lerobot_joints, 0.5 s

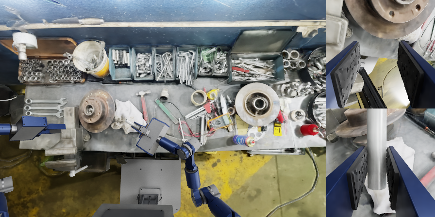R joints -88 101 72 -111 29 79 -39, 398 44 189, 35 73 -59, 86 -49 -10, 18. L joints -107 -44 94 -111 -85 103 -56, 378 401 232, 1 -55 -84, 42 -76 50, 37. Camera 396 -99 1057, 11 0 -99, 2 -100 0
{"right_j1.pos": -88.1, "right_j2.pos": 101.3, "right_j3.pos": 72.4, "right_j4.pos": -111.1, "right_j5.pos": 28.6, "right_j6.pos": 78.7, "right_j7.pos": -38.6, "right_grip.pos": 21, "left_j1.pos": -107.4, "left_j2.pos": -44.3, "left_j3.pos": 93.6, "left_j4.pos": -110.6, "left_j5.pos": -84.6, "left_j6.pos": 102.9, "left_j7.pos": -55.8, "left_grip.pos": 43}

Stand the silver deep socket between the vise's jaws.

{"right_j1.pos": -85.5, "right_j2.pos": 102.7, "right_j3.pos": 65.2, "right_j4.pos": -97.2, "right_j5.pos": 42.5, "right_j6.pos": 68.8, "right_j7.pos": -57.4, "right_grip.pos": 0, "left_j1.pos": -118.5, "left_j2.pos": -58.9, "left_j3.pos": 108.1, "left_j4.pos": -111.2, "left_j5.pos": -85.4, "left_j6.pos": 102.6, "left_j7.pos": -45.7, "left_grip.pos": 44}
